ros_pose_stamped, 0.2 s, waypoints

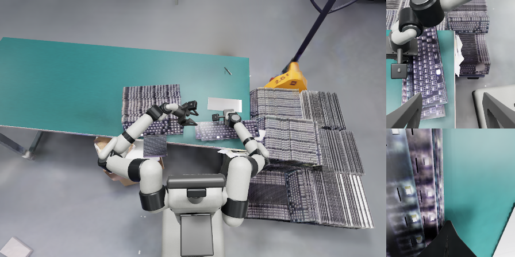R 580 -242 12, 31 0 -95, 95 2 31, 0. L 422 -21 290, -10 -80 -59, -99 12 0, 58. Camera -192 25 1299, 48 -3 -87, -3 -100 1
right_pose: {position: {x: 0.5797, y: -0.2417, z: 0.0125}, orientation: {x: 0.690, y: 0.707, z: 0.108, w: 0.112}}
right_gripper: {position: 0.0000}
left_pose: {position: {x: 0.4218, y: -0.0212, z: 0.2897}, orientation: {x: 0.592, y: -0.669, z: 0.299, w: 0.337}}
left_gripper: {position: 0.0584}

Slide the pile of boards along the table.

right_pose: {position: {x: 0.5588, y: -0.2440, z: -0.0066}, orientation: {x: 0.696, y: 0.706, z: 0.089, w: 0.098}}
right_gripper: {position: 0.0004}
left_gripper: {position: 0.0587}
